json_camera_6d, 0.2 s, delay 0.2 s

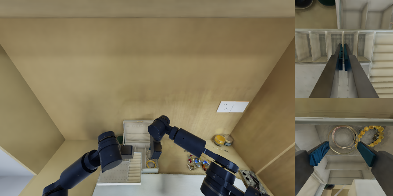R 22 374 676, -21 83 52, 1 53 -85, 60. L -154 363 602, 0 69 72, 100 -1 1, 3. Base. Camera 716, 0 -85 -52
{"right": {"position": [0.022, 0.374, 0.676], "rotation": [0.978, 0.171, 0.118, 0.010, 0.528, -0.849], "gripper": 0.060}, "left": {"position": [-0.154, 0.363, 0.602], "rotation": [-0.011, -0.724, 0.690, 1.000, -0.008, 0.007], "gripper": 0.003}, "base": [0.000, 0.000, 0.000]}

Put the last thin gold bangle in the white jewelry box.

{"right": {"position": [0.022, 0.374, 0.675], "rotation": [0.978, 0.171, 0.118, 0.010, 0.529, -0.849], "gripper": 0.075}, "left": {"position": [-0.154, 0.363, 0.602], "rotation": [-0.011, -0.725, 0.689, 1.000, -0.009, 0.007], "gripper": 0.000}, "base": [0.000, 0.000, 0.000]}
